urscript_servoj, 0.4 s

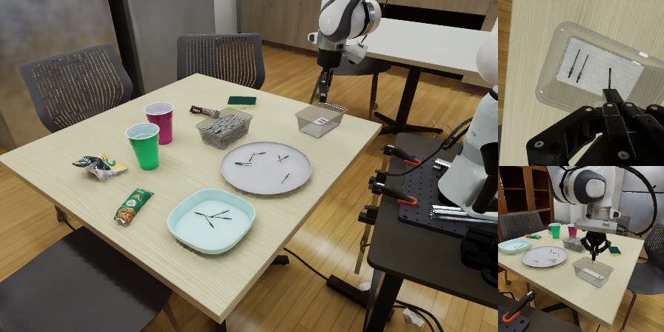R joints -37 17 4 -135 -2 152 -37, 435 -276 111, 1 0 -100, -7 100 0, 3. Camera 215 790 583, 35 -74 -58, -91 -42 -1
servoj([-0.6504, 0.2886, 0.0758, -2.3517, -0.0369, 2.6481, -0.6439])
rq_move(246)

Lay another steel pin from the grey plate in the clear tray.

servoj([-0.6099, 0.4284, 0.0012, -2.2831, -0.0112, 2.7137, -0.3325])
rq_move(255)
